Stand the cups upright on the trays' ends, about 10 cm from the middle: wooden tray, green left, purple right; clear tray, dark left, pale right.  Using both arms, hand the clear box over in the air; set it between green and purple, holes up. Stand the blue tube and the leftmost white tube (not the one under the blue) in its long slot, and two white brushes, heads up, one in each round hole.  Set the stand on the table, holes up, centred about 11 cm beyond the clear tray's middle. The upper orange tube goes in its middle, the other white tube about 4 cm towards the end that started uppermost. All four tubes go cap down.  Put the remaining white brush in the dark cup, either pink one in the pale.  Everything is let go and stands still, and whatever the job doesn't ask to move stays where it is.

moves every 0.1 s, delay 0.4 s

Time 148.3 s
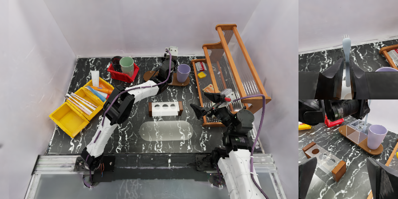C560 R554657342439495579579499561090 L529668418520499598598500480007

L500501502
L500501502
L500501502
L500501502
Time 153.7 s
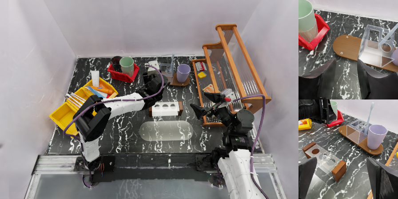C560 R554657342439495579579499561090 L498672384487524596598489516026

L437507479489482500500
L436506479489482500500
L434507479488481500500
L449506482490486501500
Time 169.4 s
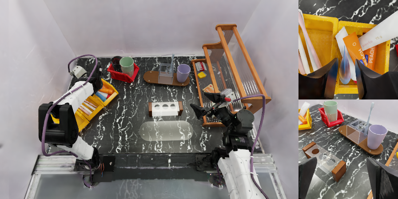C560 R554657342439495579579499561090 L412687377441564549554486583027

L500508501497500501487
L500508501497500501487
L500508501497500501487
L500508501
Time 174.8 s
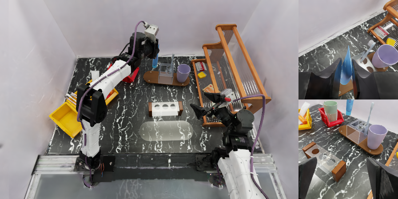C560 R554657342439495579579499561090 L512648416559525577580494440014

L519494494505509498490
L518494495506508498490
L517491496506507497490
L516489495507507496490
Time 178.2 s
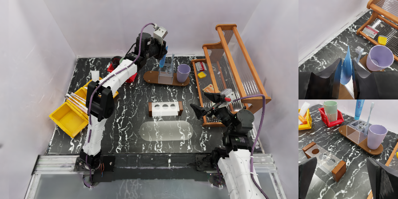C560 R554657342439495579579499561090 L521654417570523567570498428014

L506491497501508493490
L505496497500508492490
L503501498498508492490
L501502500498506493490
L500501500498506493490
L501498500498505493490
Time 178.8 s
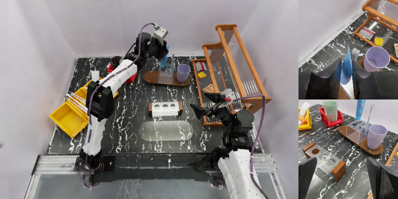C560 R554657342439495579579499561090 L523653416575520563565496424014

L502496499499505494490
L502495499500503495490
L502494500500502496490
L502494500501502496490
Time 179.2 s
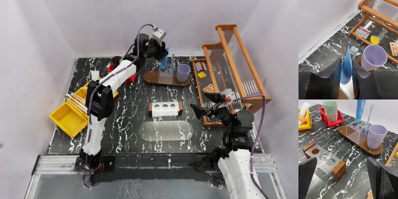C560 R554657342439495579579499561090 L523655416578520559562491422014

L501493500501502496490
L501493500501502496490
L501494500500501496490
L501495501500501497490
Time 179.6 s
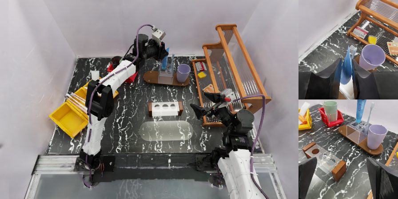C560 R554657342439495579579499561090 L523655415579519558561490421014

L500495501500501497490
L500495501500501497490
L500495501500501497490
L500495501500501497490
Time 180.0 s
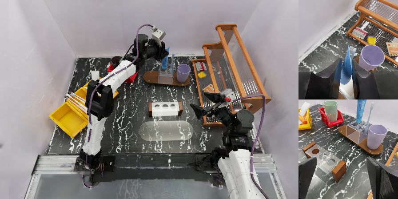C560 R554657342439495579579499561090 L523655415579519558560490421014

L500495501500501497490
L500495501500501497490
L500495501501501497490
L500495501
L500496500
L501498500
hold
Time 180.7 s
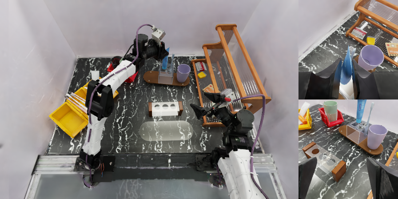C560 R554657342439495579579499561090 L523655415580518557560488421014

hold
hold
hold
hold
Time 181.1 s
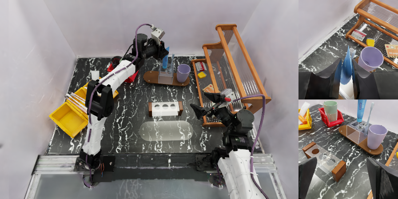C560 R554657342439495579579499561090 L523654416580516557559489420014

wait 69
L500502500
L500504500
L500507500
L500506500
L500504501
L500505501
L500508500
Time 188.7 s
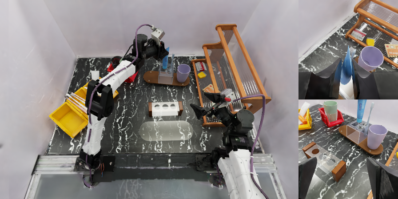C560 R554657342439495579579499561090 L523656416580517557559488420014

L500510501
L500518501
L499525501
L499531502498499502490
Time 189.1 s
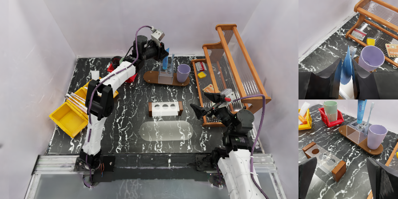C560 R554657342439495579579499561090 L524656416581515557559489420014

L499538502497499503490
L498545502495499504490
L498551503494499505490
L497551503492499506490
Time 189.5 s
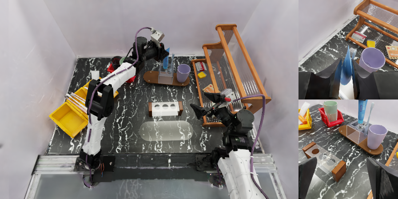C560 R554657342439495579579499561090 L524656416581510557558490419014

L497556503491498507490
L497560503490498507490
L496563503489498508490
L496565503488498508490
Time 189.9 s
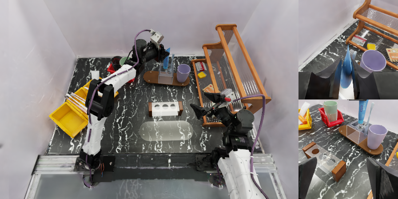C560 R554657342439495579579499561090 L525656416582505557557493418014

L496568503487498509490
L495572503486498510490
L495572502485497510490
L495571502484497511490
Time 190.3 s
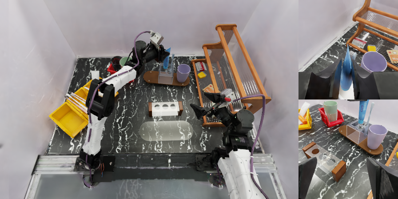C560 R554657342439495579579499561090 L525656417583501556556494418014

L494574502484497511490
L494574502483497511490
L494574502483497511490
L494574502483497512490
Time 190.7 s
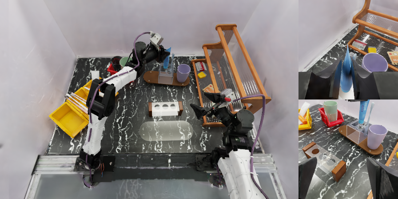C560 R554657342439495579579499561090 L525656417583498556556495417014

L494574502482497512490
L494574502482497512490
L494574502482497512490
L494574502482497512490
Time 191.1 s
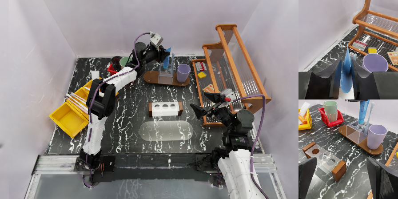C560 R554657342439495579579499561090 L525656417583498556556496417014

L494574502482497512490
L494574502482497512490
L494574502482497512490
L494574502482497512490
L494574502482497512490
L494574502482497512490
L500500500500500500490
hold
L500502500
L499504501
L499505501
L499505501
L499501501
L499496501
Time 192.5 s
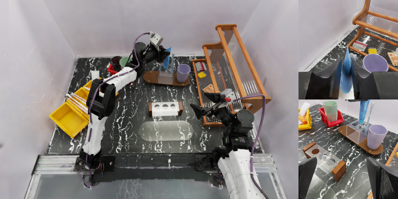C560 R554657342439495579579499561090 L525655417583497556556496417014

L496496499
L494495498
L491495496
L492495496
L489495495
L488495494
L489496495
L490496496
L492495498
L493495498
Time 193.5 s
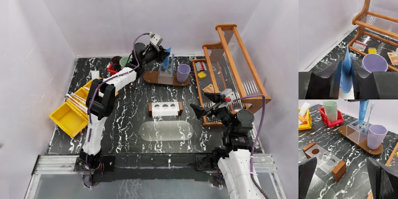C560 R554657342439495579579499561090 L525655416583496556556496417014

L493495499
L493495499
L493495499
L493495499
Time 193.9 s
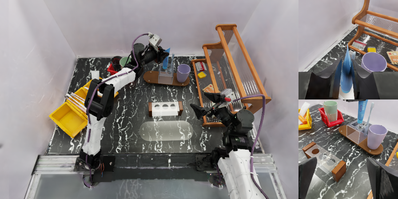C560 R554657342439495579579499561090 L524655415583497556556496417014

L493495498
L493495498
L495496499
L497495499
L498491499
L499489499
L499488499
L499487499
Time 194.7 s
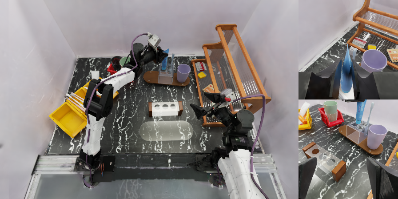C560 R554657342439495579579499561090 L522657415583500556556494417014

L499487499503500499490
L499488499
L499487499503500499490
L499488499
L499487499
L499487499
L499487499503500499490
L499487499503500499490
L499487499503500499490
L499488499
L499489500
L499491500
L499495501
L500496501
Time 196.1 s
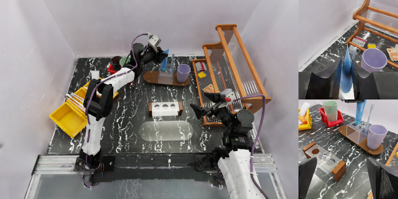C560 R554657342439495579579499561090 L522656415583500556556495417014

L500496501
L500496501
L500496501
L500496501
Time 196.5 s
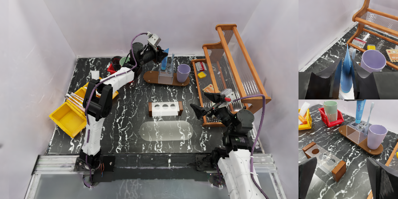C560 R554657342439495579579499561090 L522655415583499556556495417014

L500496501
L500496501
L500496501
L500496501
L500496501
L500496501
L500496500
L500496500
L501497500
L500496500
L500496500
L500496500
L500496500
L501496500
L500497500
L500496500
L500496500
L500497500
L501496500
L501497500
L501497500
L500496500
L500497500
L500496500
L500497500
L500497500
L500496500
L501497500
L501497500
L500497500
L500497500
L501497500
L501496500
L500497500
L500497500
L500497500
L501497500
L500497500
L500497500
L500497500
L500497500
L501497500
L500497500
L500497500
L500498500
L501498500
L501498500
L500498500
L500498500
L501498500
L500498500
L500500500
L500503500
L501505501
L501508501
L500516501
L500525502
L500533502498500500490
L500543503497500500490
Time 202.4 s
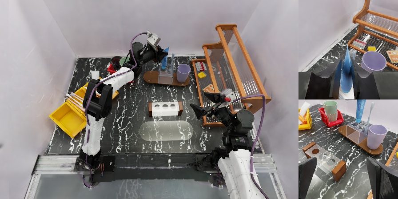C560 R554657342439495579579499561090 L522654415583498556556496417014

L500551503496500500490
L501555504495500500490
L501555505494500501490
L501556505493500502490
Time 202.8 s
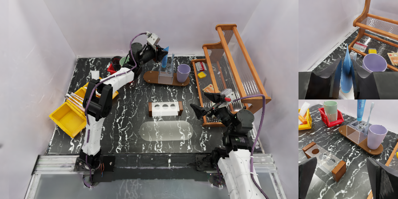C560 R554657342439495579579499561090 L522653415583493556556498417014

L501555504492500502490
L501558504491500502490
L501561504490499503490
L500563504489499503490
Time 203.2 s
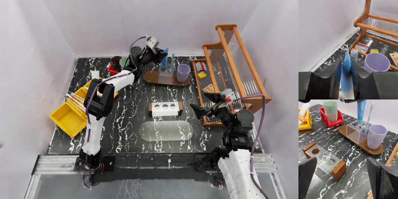C560 R554657342439495579579499561090 L522655415583489555556501417014

L500566504487499504490
L500569504487500504490
L500570504486500504490
L500569503485499505490
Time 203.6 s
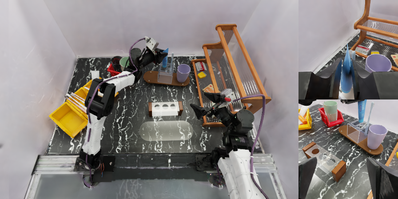C560 R554657342439495579579499561090 L522656416583485554555503417014

L500569503484499505490
L501569503483499506490
L501569503483499506490
L501569503483499506490
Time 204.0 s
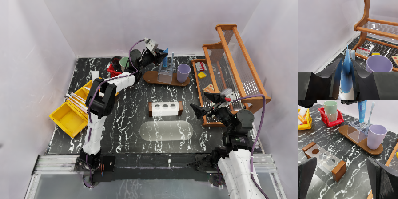C560 R554657342439495579579499561090 L522656416583482554555504417014

L501569503483499506490
L501569503483499506490
L501569503483499506490
L501569503483499506490
L501567503483499506490
L501566503482499507490
L501565503482499507490
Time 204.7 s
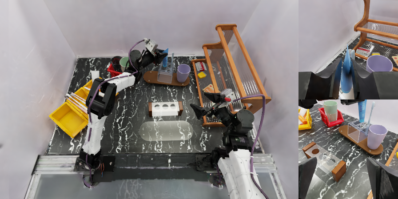C560 R554657342439495579579499561090 L522656416582481553555505417014

L501564503481500508490
L501564503481499508490
L501553502485499506490
L500522500493499502490
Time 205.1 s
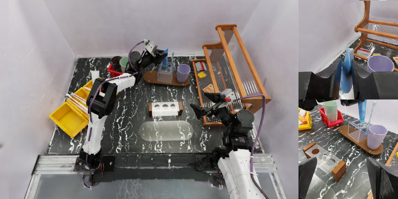C560 R554657342439495579579499561090 L522657416582480553555505417014

hold
L500495501
L501496501
L501495501
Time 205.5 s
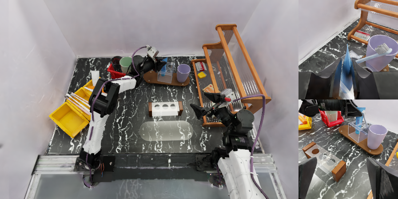C560 R554657342439495579579499561090 L522675416583496556555495417014

L501495501
L500495501
L500496501
L500496501
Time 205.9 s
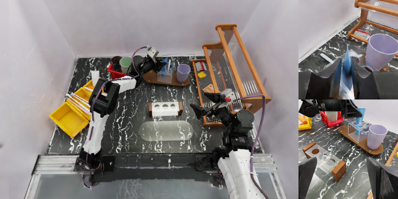C560 R554657342439495579579499561090 L522675416583496556555495417014

L501496501
L501496501
L500496501
L501494503
L502493505
L502493508
L503493510
L503494512
L503494512
L502494510
L501494507
L501494506
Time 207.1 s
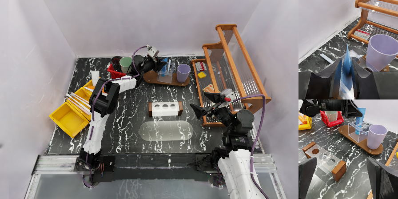C560 R554657342439495579579499561090 L522675417583496556555494417014

L501494505
L501494505
L501494505
L501494505
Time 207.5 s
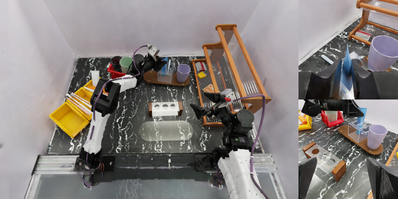C560 R554657342439495579579499561090 L523675418583496556556494417014

L501494505
L500495504
L500495503
L499496502
L499496502
L499497501
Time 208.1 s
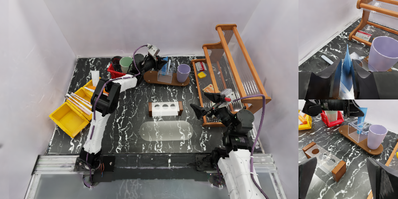C560 R554657342439495579579499561090 L523674419583496556556494417014

L499497501
L500497501
L499497501
L500497501
L500497501
L500497501
L500496501
L500497501
L500497501
L500497501
L500497501
L500497501
L500498501
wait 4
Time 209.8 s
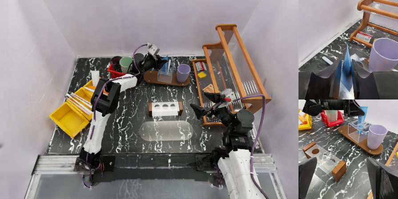C560 R554657342439495579579499561090 L523673420583495556556495417014

L500500500500500500514
L499499500500500500510
L500499500500500500509
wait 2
L499502499
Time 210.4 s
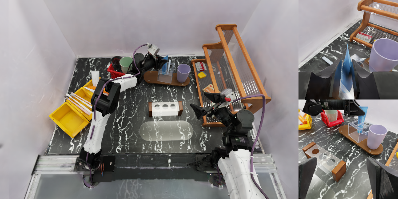C560 R554657342439495579579499561090 L523673420583495556556495417024

L499485499
L499468498
L499451498
L498438497
L491424496500498500500
L483418496499496501500
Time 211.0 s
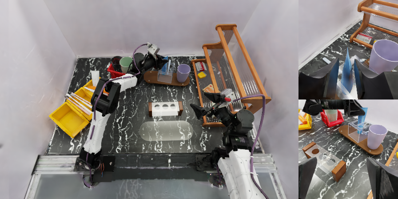C560 R554657342439495579579499561090 L523672420582495556556494417024

L469439498495492502500
L457463500491488504500
L452488502488486505500
L450506503486485505500
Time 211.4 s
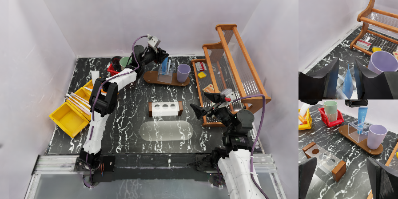C560 R554657342439495579579499561090 L523656422582494557557495418024

L451517502485485506500
L453520501485485505500
L453516500487485505513
L452511499488485504513
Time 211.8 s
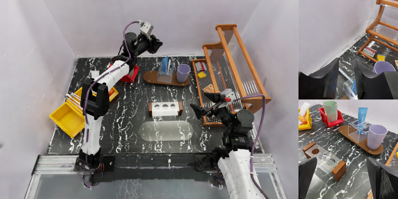C560 R554657342439495579579499561090 L508644425573499569568492427024

L452509498489485504510
L451509498489485504500
L451511498489484504500
L452513498488485504500
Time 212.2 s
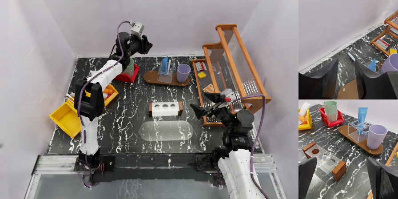C560 R554657342439495579579499561090 L496650427563510577578487438035

L452515497488485504500
L452515497488485504500
L452513497488485504500
L453511496489485504500
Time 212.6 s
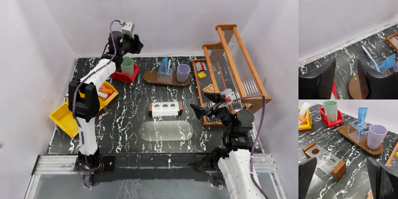C560 R554657342439495579579499561090 L481652430549518585587485453036

L453509497490485504500
L454506498491485504500
L468499497494490503500
L468503498493490502500
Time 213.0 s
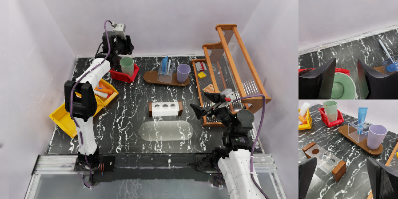C560 R554657342439495579579499561090 L466659432535531589594484469036

L467511499492489503500
L464517500491488503500
L463526501490488503500
L468533500490490503500
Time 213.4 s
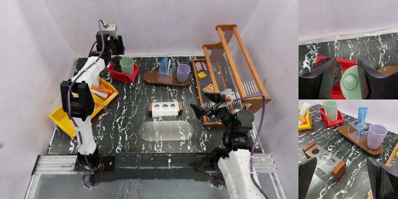C560 R554657342439495579579499561090 L454661433522537590597486483036

L475535499490492502500
L485527498492494502500
L491524497494496501500
L495522497495498501500
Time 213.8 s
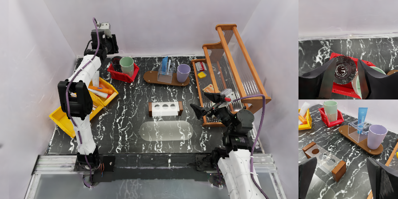C560 R554657342439495579579499561090 L443663434510542590599488495036

L496521497496499500500
L496523497496499500500
L495525497496499500500
L496526498496499501500
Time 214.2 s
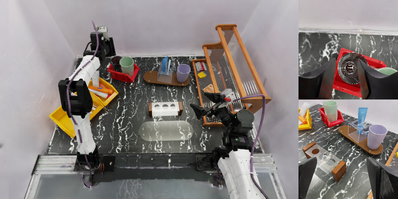C560 R554657342439495579579499561090 L439668434505546589599489501036

L497526498497499501500
L497524499497499501500
L498522498
L498517498
